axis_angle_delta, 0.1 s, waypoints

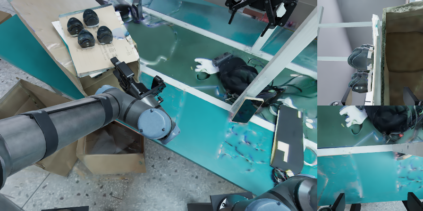R 476 -283 442, 0 0 -100, -59 -81 0, 88. L 508 104 273, 81 57 16, 13 9 -99, 76. Camera 75 0 768, 47 -7 -88, -8 -100 4

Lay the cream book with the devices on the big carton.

right position: 0.0 0.0 0.1; rotation: -0.16 -0.80 -0.58 0.2
left position: -2.6 -1.8 -0.6; rotation: -0.72 0.69 -0.01 0.2; gripper: 8.7
